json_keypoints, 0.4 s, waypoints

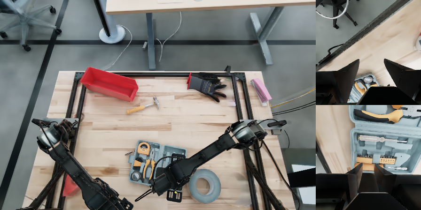R -216 -80 58, 0 1 -100, 99 -13 0, 24. L -295 179 77, 0 0 -100, 55 84 0, 65. Camera -309 -19 1014, 43 2 -90, 1 -100 -2
{"right": {"points": [-215.7, -81.0, 178.1, -237.8, -77.3, 58.1, -193.8, -83.2, 58.0]}, "left": {"points": [-295.6, 179.4, 197.4, -272.1, 214.4, 77.3, -318.8, 143.5, 77.5]}}

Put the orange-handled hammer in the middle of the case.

{"right": {"points": [-209.2, -75.5, 178.1, -232.0, -71.4, 58.2, -187.7, -76.9, 57.9]}, "left": {"points": [-295.9, 179.0, 197.5, -272.1, 214.1, 77.5, -318.9, 143.7, 77.4]}}
